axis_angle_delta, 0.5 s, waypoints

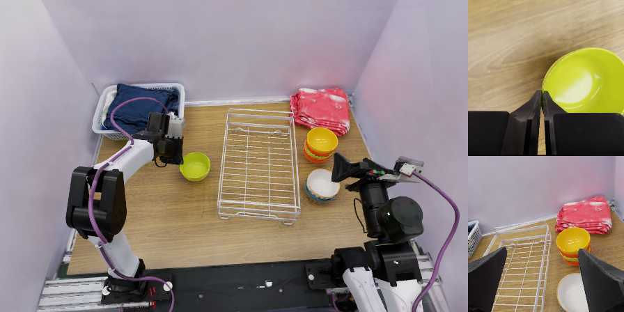R 222 -304 328, 99 -8 14, -3 -95 -30, 84. L 409 186 81, 48 -30 -83, -30 -94 17, 4. Camera -134 25 896, 56 -3 -83, -6 -100 0

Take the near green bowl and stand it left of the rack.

right position: 0.0 0.0 0.0; rotation: 0.13 0.73 -0.67 0.1; gripper: 8.5
left position: 0.4 0.0 -2.0; rotation: 0.66 -0.75 0.01 0.7; gripper: 0.0
